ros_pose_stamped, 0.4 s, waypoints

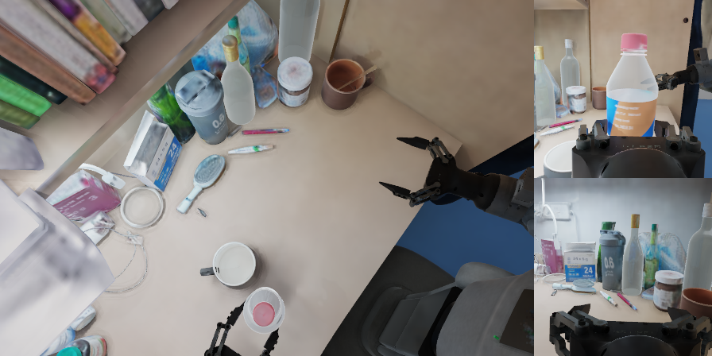R 306 -206 147, 96 16 -23, 16 -99 -1, 103. L 349 168 177, 6 -98 -16, -100 -6 1, 61. Camera 367 127 800, 17 -24 -96, -82 -57 -1
right_pose: {position: {x: 0.3055, y: -0.2056, z: 0.1466}, orientation: {x: -0.783, y: -0.060, z: -0.617, w: 0.054}}
right_gripper: {position: 0.1032}
left_pose: {position: {x: 0.3486, y: 0.1682, z: 0.1772}, orientation: {x: 0.556, y: -0.523, z: 0.469, w: 0.445}}
left_gripper: {position: 0.0606}

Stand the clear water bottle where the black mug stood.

left_pose: {position: {x: 0.4157, y: 0.2641, z: 0.1772}, orientation: {x: 0.617, y: -0.449, z: 0.522, w: 0.381}}
left_gripper: {position: 0.0472}
